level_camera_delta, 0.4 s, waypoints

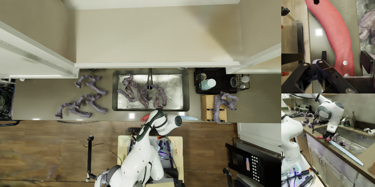R 60 1133 -91, -41 91 3, 7 0 100, 61. Camera 1150, -6 99 10, 100 6 0

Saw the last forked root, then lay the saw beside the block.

R498500500499500500460
